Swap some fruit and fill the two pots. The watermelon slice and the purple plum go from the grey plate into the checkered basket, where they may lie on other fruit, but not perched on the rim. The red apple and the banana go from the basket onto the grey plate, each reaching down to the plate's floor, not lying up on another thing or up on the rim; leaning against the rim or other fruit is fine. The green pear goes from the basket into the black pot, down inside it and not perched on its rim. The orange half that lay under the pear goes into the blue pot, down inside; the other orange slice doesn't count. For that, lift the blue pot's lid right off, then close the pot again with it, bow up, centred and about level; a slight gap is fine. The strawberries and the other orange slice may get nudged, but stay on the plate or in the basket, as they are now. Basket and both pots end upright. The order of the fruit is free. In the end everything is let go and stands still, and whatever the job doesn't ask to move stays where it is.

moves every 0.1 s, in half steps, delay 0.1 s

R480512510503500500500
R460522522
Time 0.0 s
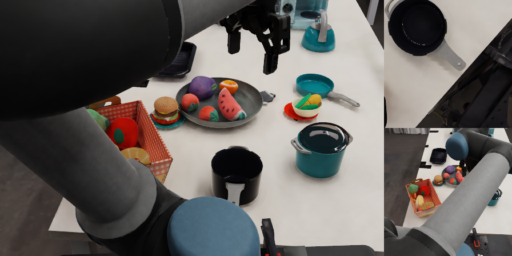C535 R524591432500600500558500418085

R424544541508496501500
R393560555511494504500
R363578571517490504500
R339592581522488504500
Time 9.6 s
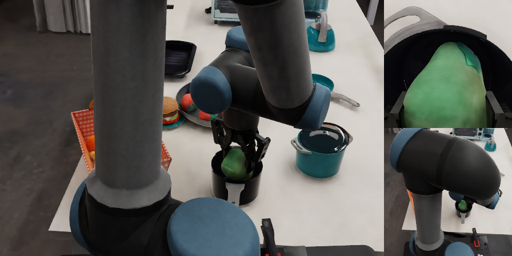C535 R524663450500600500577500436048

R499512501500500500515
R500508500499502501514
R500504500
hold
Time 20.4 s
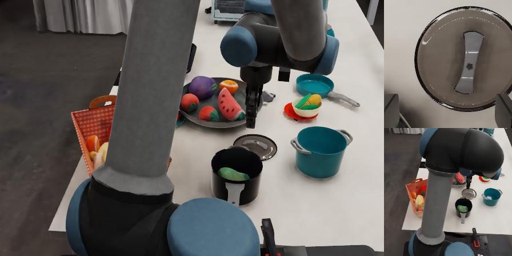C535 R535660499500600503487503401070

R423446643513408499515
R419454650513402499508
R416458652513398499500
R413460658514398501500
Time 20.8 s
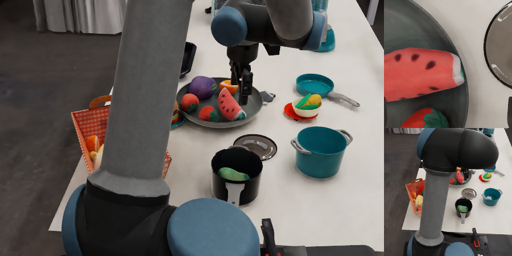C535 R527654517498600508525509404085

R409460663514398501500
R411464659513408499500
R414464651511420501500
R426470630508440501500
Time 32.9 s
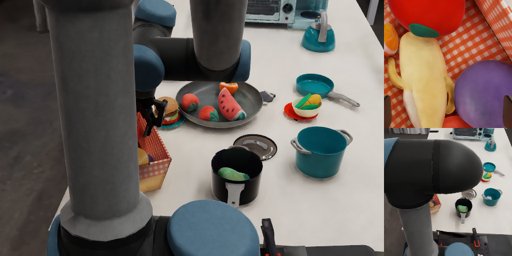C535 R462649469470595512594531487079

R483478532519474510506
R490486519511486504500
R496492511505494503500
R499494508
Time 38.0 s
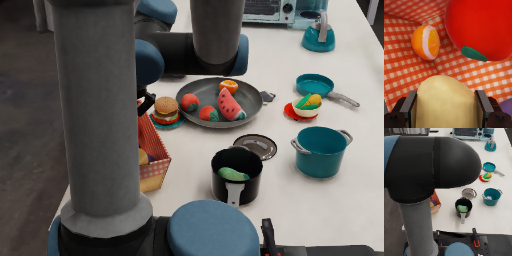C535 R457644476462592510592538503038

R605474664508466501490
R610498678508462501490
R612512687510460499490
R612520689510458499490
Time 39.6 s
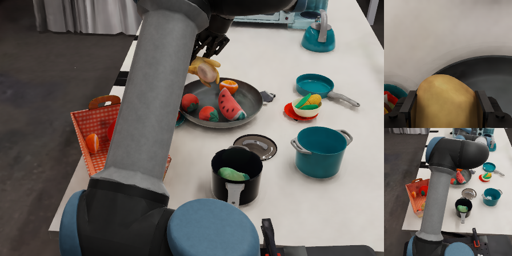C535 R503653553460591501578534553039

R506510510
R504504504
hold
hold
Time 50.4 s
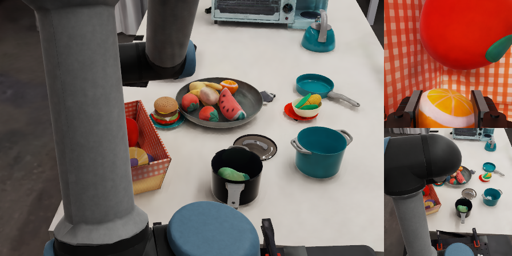C535 R446653487489597523532525409033

R668432493496500498490
R691464483492500497490
R707486477490500495490
R716502472488500495490
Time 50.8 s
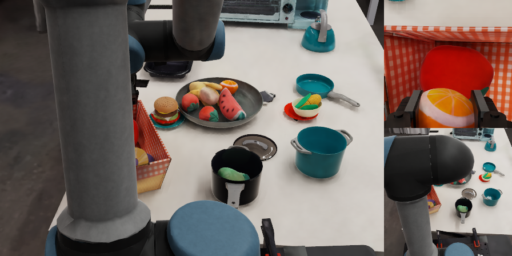C535 R466645487490597521533523408033

R719508469488500495490
R722512467488500495490
R722514467485500495490
R722516467485500495490
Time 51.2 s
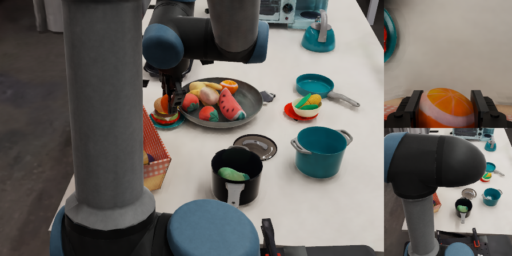C535 R493645484493598516533518407033

R722516467485500495490
R722516467485500495490
R723514468486500494490
R723516468486500494490
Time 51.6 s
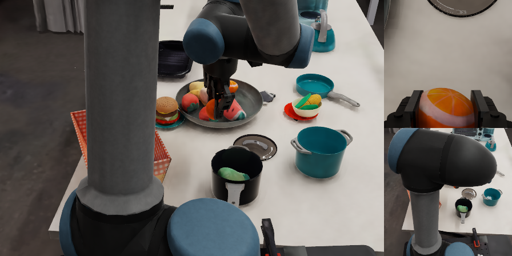C535 R519647480495599510533511406033

R723516468486500494490
R723518468486500494490
R723518468488500495490
R709518470489500496490
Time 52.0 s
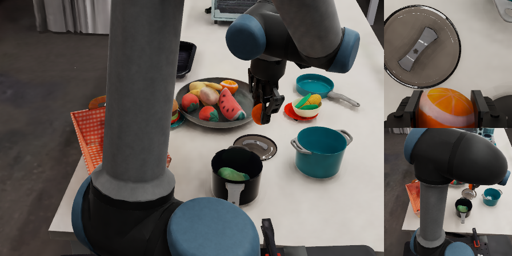C535 R546648477498600505534505406033

R696516471490500498490
R664514474493500498490
R639514479494500500490
R596512485
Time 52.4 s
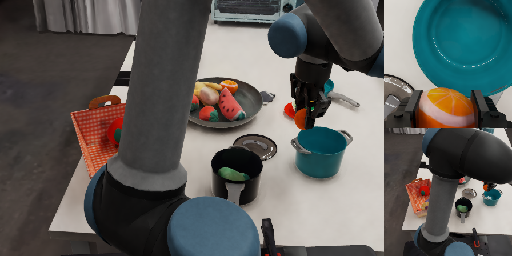C535 R568650474499600501534502406033

R560510489
R532508493
R516506497
R506506498
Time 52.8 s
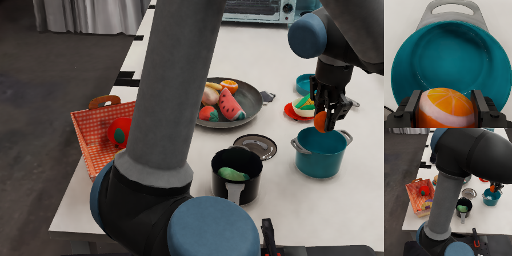C535 R575650473499600500534501406033

R501504499
hold
R496500501
R496500501
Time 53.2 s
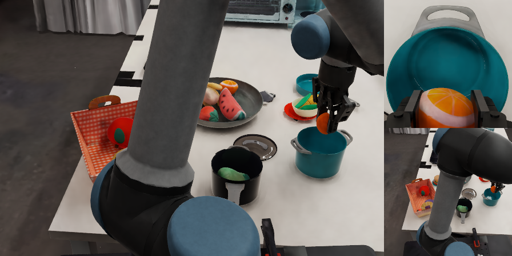C535 R576651473499600500534500406033

R496498501
R496498501
R496498501
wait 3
R500520500
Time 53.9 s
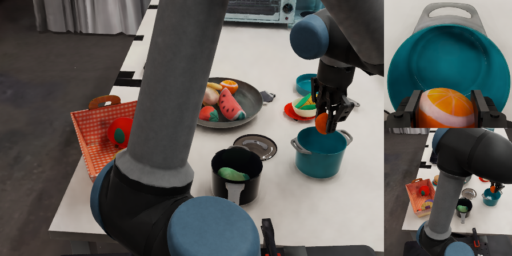C535 R575651473499600500534500406033

R500542497
R500568497
R500586497
R500590497
R500590497
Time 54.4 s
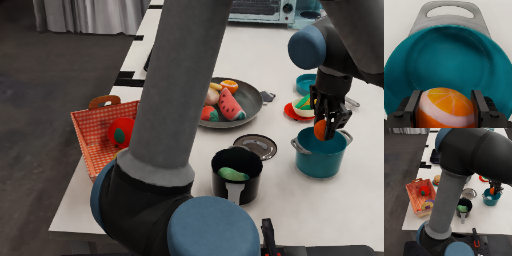C535 R575658473499600500534501406033

R500578497
R501566499
R501548499500500500514
R501534499500500500514
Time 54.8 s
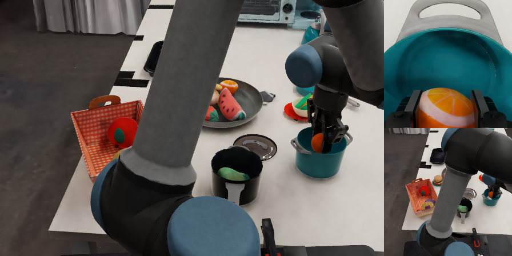C535 R575667473499600501534501406033

R501522499500500500514
R500514497499500501514
R500510497499500501513
R500508497
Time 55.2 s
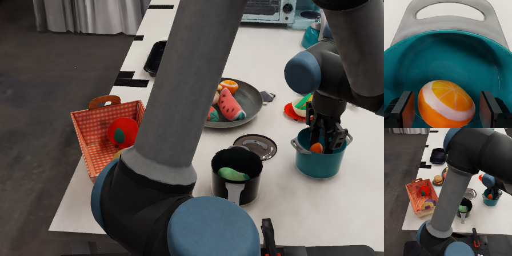C535 R575669473499600501534501406047

R501506499
R501504499
hold
hold
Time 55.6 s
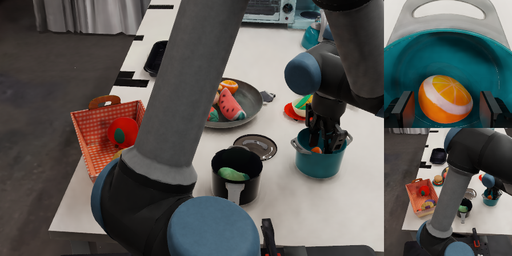C535 R575670472499600500534500406047

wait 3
R501488501
R500478500
R500462500
R500446500
R499428501501504499500
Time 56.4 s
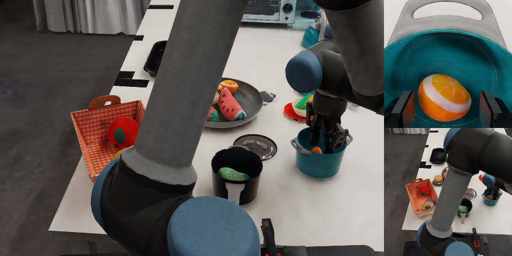C535 R575667472499600500534500406047

R497414503501508499500
R482400510501522499500
R468392518501534499500
R434408534501552499500
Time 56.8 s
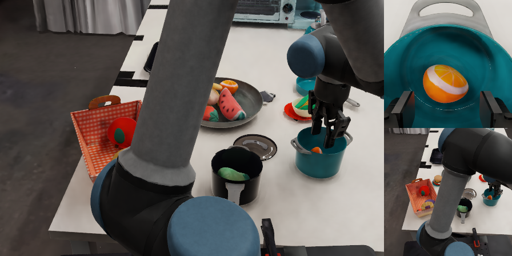C535 R575657473499600500529500404047

R405428550501564499500
R377464563500578500500
R354492573500588500500
R350514575500586500500
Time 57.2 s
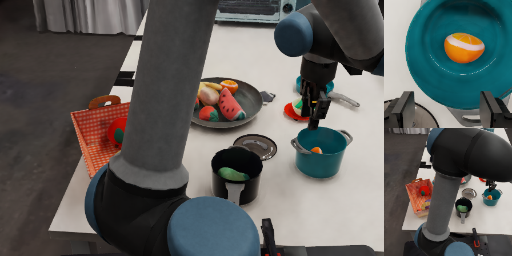C535 R563650479499600500501500400047

R350526575500580500500
R369528566500560500500
R387528557500542500500
R421520541500526500500
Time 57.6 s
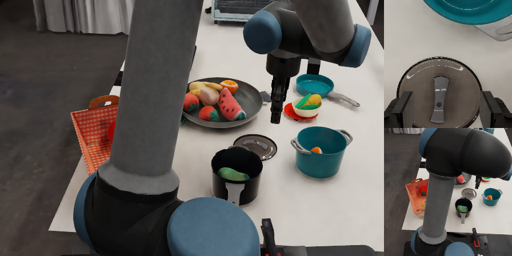C535 R546653487499600500471500404047

R449514527501514499500
R471508515501508499500
R485504508
R493502504
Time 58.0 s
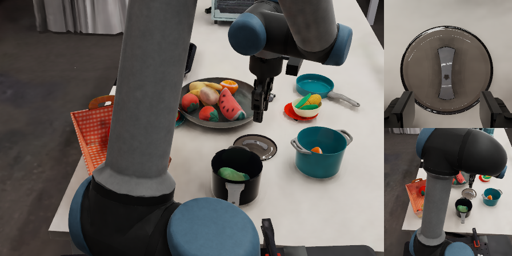C535 R541655490499600500465500406047

R496502501
R496502501
R497502500
hold
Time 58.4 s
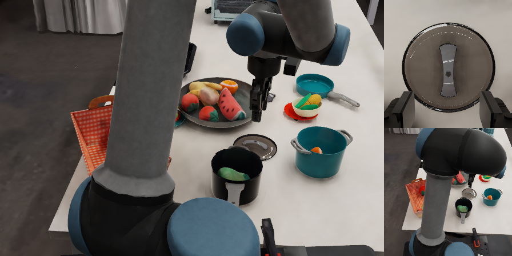C535 R540655490500600501464501407047

hold
hold
R499524499499498501483
R499550499499498501483
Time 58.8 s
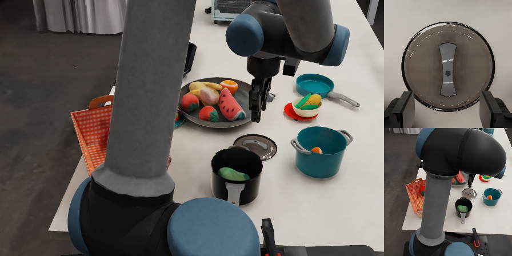C535 R540655490500600501464501407047

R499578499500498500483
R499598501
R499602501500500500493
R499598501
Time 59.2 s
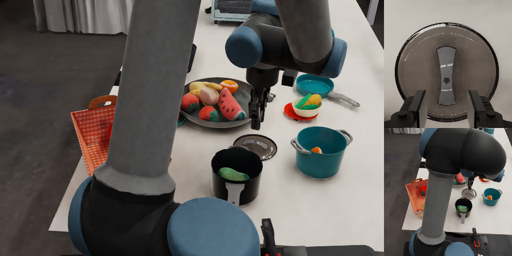C535 R540665490500600501465500406030

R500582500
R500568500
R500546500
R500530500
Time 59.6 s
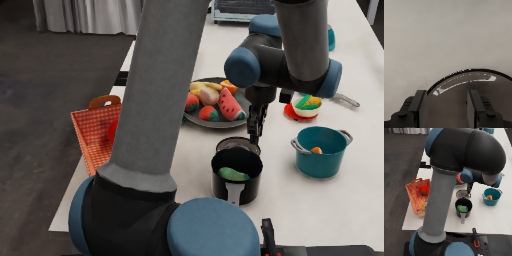C535 R540674490499600500465500406030

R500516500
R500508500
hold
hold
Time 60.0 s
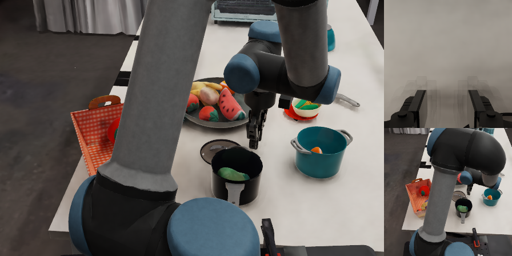C535 R540676490499600500465500406030

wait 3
R500490500
R500482500
R496466498
R493452498
R482436497500500500517
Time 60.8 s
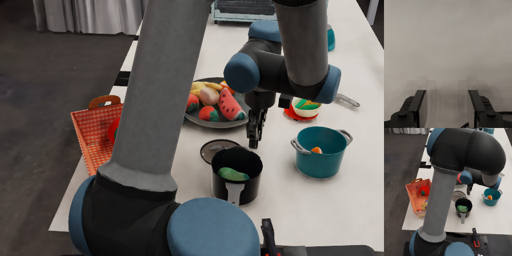C535 R539675490499600500465500406030

R472426495501502499517
R454418490501504499517
R437416486501506499517
R418418479500508500507
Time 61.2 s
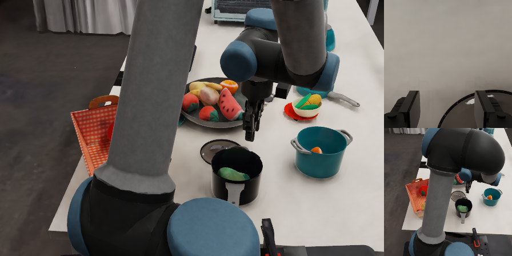C535 R536668489499600500464500407043

R402424474500508500500
R404434473500508500500
R408444475
R435460480
